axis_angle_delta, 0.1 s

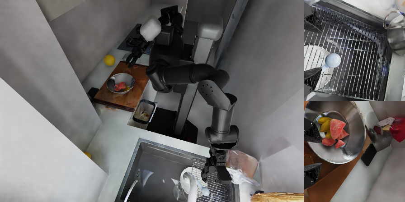R 358 -132 398, 50 50 -71, 71 -71 0, 41. L -420 550 268, -20 38 -90, 96 26 -10, 68. Camera -134 786 1182, 18 -60 -78, -96 -28 0

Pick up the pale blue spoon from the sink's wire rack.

right position: 0.0 0.0 0.0; rotation: 0.17 0.89 0.42 0.1; gripper: 4.0
left position: 1.2 3.4 -2.8; rotation: -0.41 -0.91 -0.05 4.5; gripper: 6.7
